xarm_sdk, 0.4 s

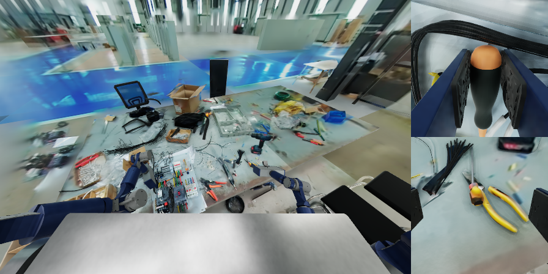R 575 -390 135, 73 1 -68, -2 -100 -4, 86. L 474 359 26, -8 -16 -98, 85 50 -15, 23. Base. Camera 116 2 877, 71 0 -70, 0 -100 0
right.set_servo_cartesian([574.7, -389.8, 135.2, -176.9, -47.0, -3.7])
right.set_gripper_position(850)
left.set_servo_cartesian([474.5, 358.8, 25.5, -171.3, 5.5, 121.3])
left.set_gripper_position(227)
base.move(0.0, 0.0, 0.0)

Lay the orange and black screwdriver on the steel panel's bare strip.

right.set_servo_cartesian([574.7, -389.8, 135.2, -176.9, -46.9, -3.7])
left.set_servo_cartesian([471.8, 357.2, 26.2, -170.8, 5.6, 121.5])
left.set_gripper_position(375)
